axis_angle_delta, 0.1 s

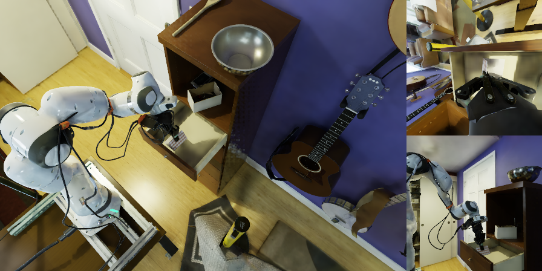R 429 -72 193, -5 -55 -84, -6 84 -54, 0. Camera 116 -532 1284, 33 31 -89, 68 -73 0

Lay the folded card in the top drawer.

position: 0.6 0.2 -2.7; rotation: 0.30 -0.93 -0.22 2.2; gripper: 0.0
